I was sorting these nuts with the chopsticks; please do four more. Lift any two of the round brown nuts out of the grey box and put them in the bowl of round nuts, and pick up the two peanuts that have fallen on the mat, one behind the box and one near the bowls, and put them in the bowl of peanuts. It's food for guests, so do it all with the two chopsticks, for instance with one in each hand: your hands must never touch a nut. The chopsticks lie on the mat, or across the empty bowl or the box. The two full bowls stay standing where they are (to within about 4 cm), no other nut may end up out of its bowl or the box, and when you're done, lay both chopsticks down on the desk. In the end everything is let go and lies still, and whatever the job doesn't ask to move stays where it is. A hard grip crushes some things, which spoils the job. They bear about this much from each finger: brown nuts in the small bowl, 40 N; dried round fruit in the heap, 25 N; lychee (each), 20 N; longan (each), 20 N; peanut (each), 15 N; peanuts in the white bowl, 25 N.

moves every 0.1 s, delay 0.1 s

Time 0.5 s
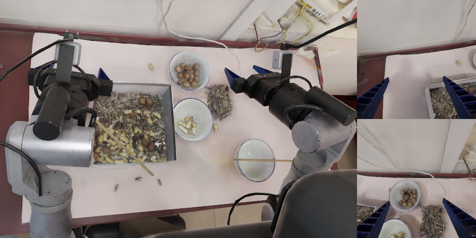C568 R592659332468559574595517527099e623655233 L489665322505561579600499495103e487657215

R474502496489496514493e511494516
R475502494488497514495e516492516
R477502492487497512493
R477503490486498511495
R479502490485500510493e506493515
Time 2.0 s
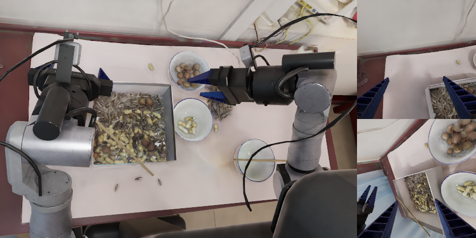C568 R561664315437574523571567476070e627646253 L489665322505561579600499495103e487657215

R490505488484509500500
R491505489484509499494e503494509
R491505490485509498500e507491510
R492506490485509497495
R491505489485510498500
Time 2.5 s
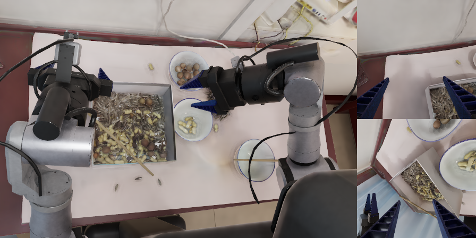C568 R557667309442581511564554445061e628643258 L489665322505561579600499495103e487657215

R491505490486511498495e502494508
R492505491486511497500e506491509
R493505491486511496495
R491504490486511496500
R491504491487511496495e499493509
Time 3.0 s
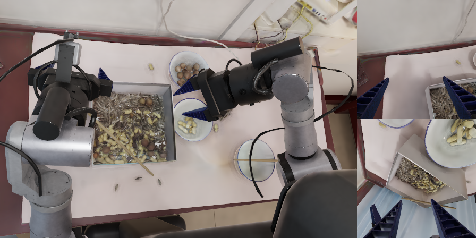C568 R552669304447585500552532421055e626641262 L489665322505561579600499495103e487657215

R492504491488512495500e504491510
R493504492488512494495
R491503491488512495500
R491503491488512495500
R491504491487512495500e502491510
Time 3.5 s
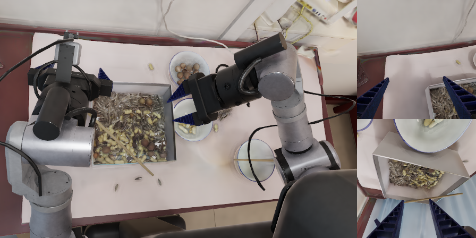C568 R548671299454588491533507406049e623639265 L489665322505561579600499495103e487657215

R491503491488513495495e505488511
R493504492489513494495
R490502490489513495495
R490502491489513494500e496492509
R490502491489513494500e499488511
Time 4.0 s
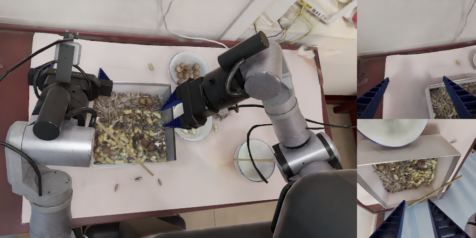C568 R543672294458589482507483402043e621636269 L489665322505561579600499495103e487657215

R491502492489513493500
R490501491489513494495
R489501491490513494495
R489501491490513493495e496489510
R488500490490513493500e498486512
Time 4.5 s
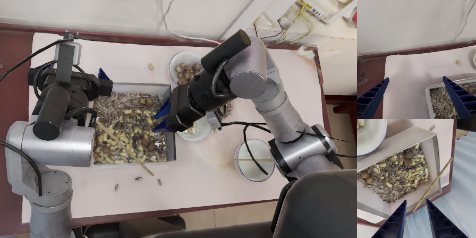C568 R537673289463589473479464409038e617633272 L489665322505561579600499495103e487657215

R490501492491513493500
R488500490490513493500
R488501490490513493495
R488502491490513494495e495489508
R490507491493510495500e501488508
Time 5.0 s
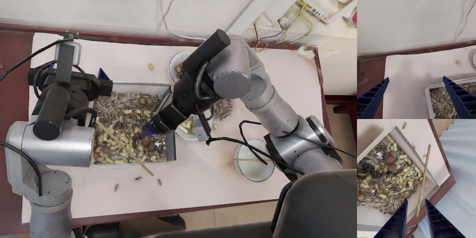C568 R530673284466587465452452427034e612630275 L489665322505561579600499495103e487657215

R494511494497505496500
R494510493497503498500
R494508495498503499500
R497505497e503494504
R498505498e504493505
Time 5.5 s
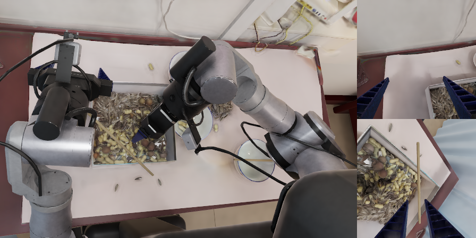C568 R527677280467586462444450434032e611628277 L489665322505561579600499495103e487657215

R499505500
R498505497
R498505498
R498506497
R498506498
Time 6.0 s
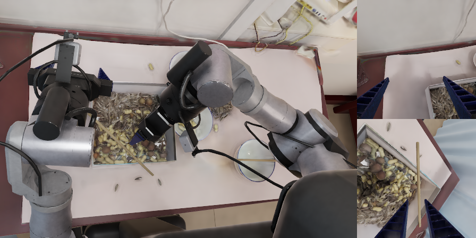C568 R526679279467587463443450434032e612627277 L489665322505561579600499495103e487657215

R498504498
R499502500e501496503
Re502496503
hold
hold
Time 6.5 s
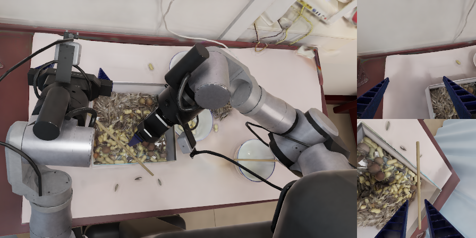C568 R526680279467587463444450434032e612627278 L489665322505561579600499495103e487657215

hold
R499502497
R499504493
R498508489
R497509489
R497508491
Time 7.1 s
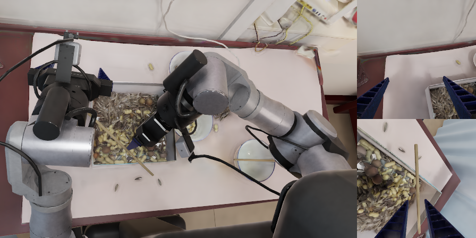C568 R525682276467587463443450435032e612628277 L489665322505561579600499495103e487657215

R497507494499500500489
R498506495499500500489
R498506497500500500494
R498506497
R499505498
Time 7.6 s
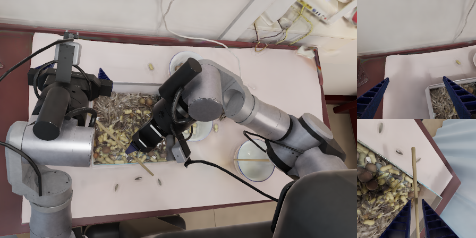C568 R524686274467586462443450435022e612630275 L489665322505561579600499495103e487657215

R499504498
R498505498
R498504498
R499502499500500500478
R500501499500500500478e500496503
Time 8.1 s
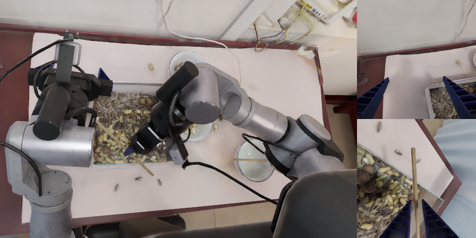C568 R523687273467586462443450435016e611631275 L489665322505561579600499495103e487657215

R500501499500499500491e501496503
hold
hold
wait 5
R500494500 L506499501501502500500
R500488500 L511497501501504499500
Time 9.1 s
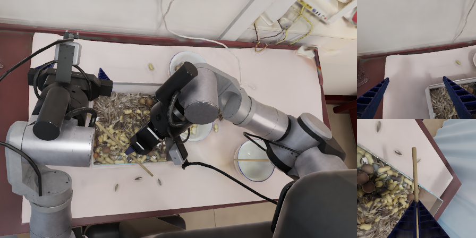C568 R523687273467586462444450435005e611630276 L489665323505560580600499494103e486657215

R499474501 L523495502502509498491e479496497
R500465501 L530492504504512498491e472494497
R502468505503496503496 L534493501504513498487
R505476507504493505496 L535493500504513497491
R504486505502495503496 L522495500503508499495e485495500
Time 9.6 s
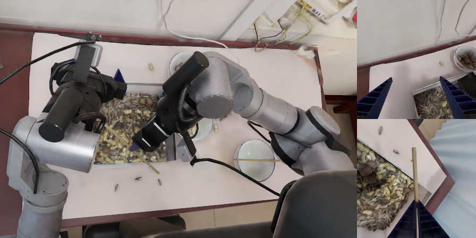C568 R524675274467587462447450431005e613625279 L503661324523555580597495476090e479656215

R508494507504492504496 L521495498502508499492e482494500
R514497511506488507496 L530492497503513498492
R510498508503493505496 L521493499503509498500
R511498509504492506496 L520495497503508499492
R516498513506487508496 L530493494504512498492
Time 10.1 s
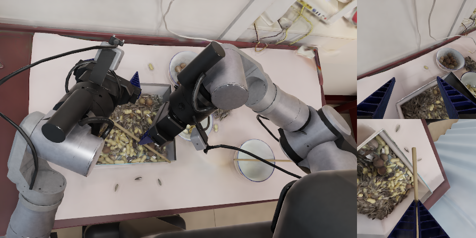C568 R530673278466587464463452420005e618624279 L515658323538550578591494459078e474654215

R512498510504493505496 L521494495502508498500
R514498510504493505496 L520494494502508498492
R520498514506488508496 L530491491504512498492e492496502
R515499511504493506496 L520494494503508499500e493497502
R516499511504493506496 L519494492503508499492
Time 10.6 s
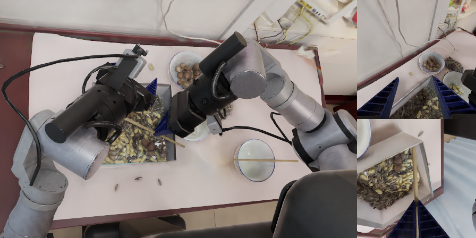C568 R539673284463586465485458411005e626623278 L529654319553544572582494443066e472653216

R523497515507488509496 L528490488504512497492
R517498513504494505496 L520494491502508498500
R517498511504494505496 L516495491502507499492
R525498514507489509496 L523492487503511498492
R522499513505494506496 L519493490503509498495
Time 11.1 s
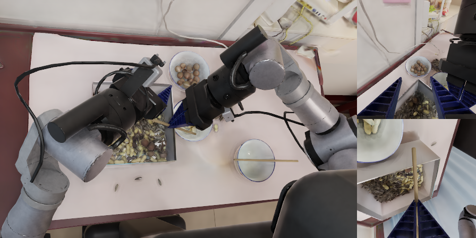C568 R549673290458585467506467406005e634622275 L540650314567538564571494430053e471652217

R520498511504495506496 L517494489503508499492
R526496514506491509496 L521492485503510498492
R524498514505494507496 L518492487503509498500
R522497514505494507496 L516493487503509498492
R527495515506492509496 L519493484503510498492
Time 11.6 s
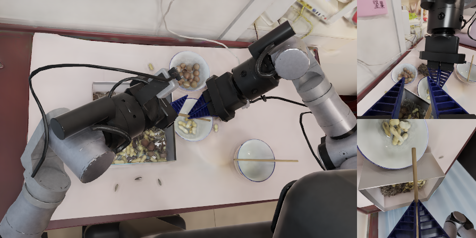C568 R562673297452582470523479405005e642621271 L549646307578532554558497419042e469652218

R526496515505495507496 L516494486503509499500
R524496514504495507496 L515497488502508499494
R523495514505494509496 L515499490502507498494
R521495514504497508496 L514499491502506498500
R513496508502498505496 L509500494501503499500
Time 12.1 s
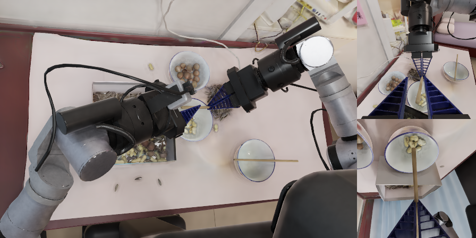C568 R575671304444578471537493408005e647620269 L558644300586527543545499411032e469651219

R509497506502499503496 L510504499
R508496506502498503496e504492502 L511507501500501500500
R508496506501498503496e504491502 L510507501
R506498506501499502496 L508505502500501500500
R504498503501500502496 L507504501
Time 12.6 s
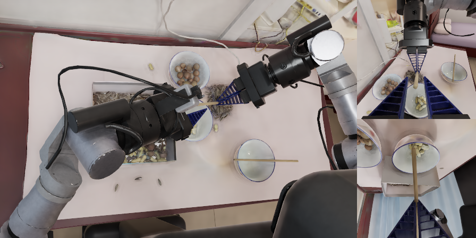C568 R580670307441575472541498409005e648617269 L562646300587526541542500409031e471652220

R502498502 L504502501
R501498501 L503503501
R499498500 L503504502
R499498500 L504504502
R499498501e503493502 L505504502
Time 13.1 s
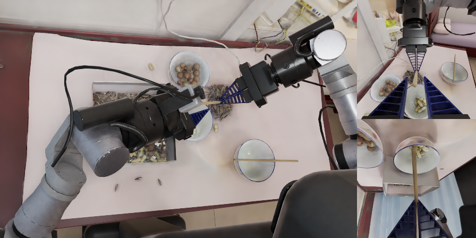C568 R582670308440575472541499409005e648617269 L564648300588526540542500409031e473653220

R499498501500499501496e503492502 L504503501
L502501500
hold
hold
hold
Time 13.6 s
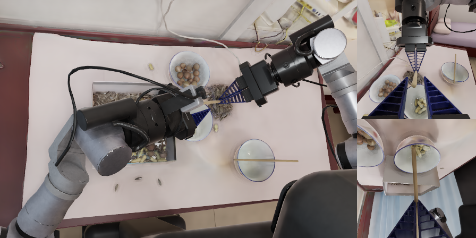C568 R581669308440575472542499409005e649615270 L566649301588526541542500409031e473653221

hold
hold
hold
hold
L502502502
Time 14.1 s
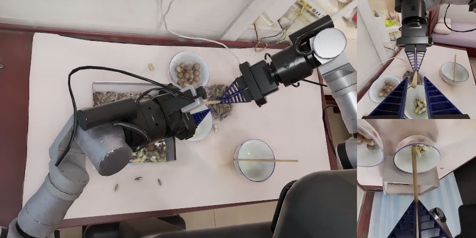C568 R581669308440574472542499409005e649615270 L566649301588526540542500409031e474653221

L505505503
L507507504500501500490
L507507503500501500490
L505506503500500499494
L504505502
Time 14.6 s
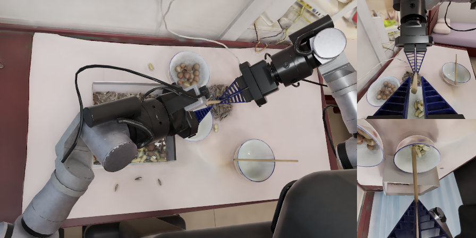C568 R581669308440574472542499409005e649615270 L568651302588526540541500409022e475654222

L503505501
L503504502
L504505503
L504504502
L502503501e496498504
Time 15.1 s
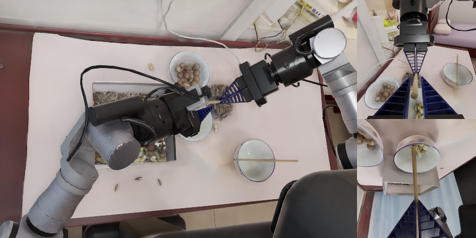C568 R581669308440574472542499409005e649615270 L571653303588525540542500409022e477654222

L501501501500500500478e494497504
L499502500500501501478
L499501500499501500492
L500502500499500500494
L500502499500500500494
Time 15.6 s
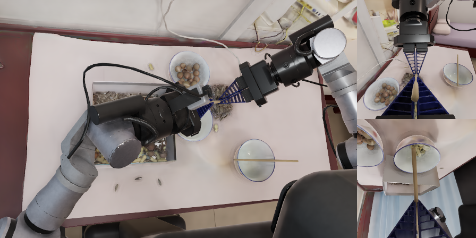C568 R581669308439574472542499409005e649615270 L571653304588525540541500409006e476653223

L499501499500500500494
hold
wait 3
R500500500500500500514
hold
hold
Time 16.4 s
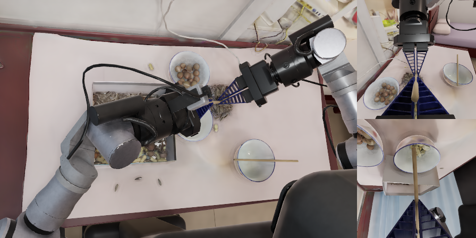C568 R581669308439574471542499409012e649615270 L571654303588525540541499409006e475653223

R501500500500500500492 L501498501
R501500500500500500491 L501499501
R500500500500500500495
hold
hold
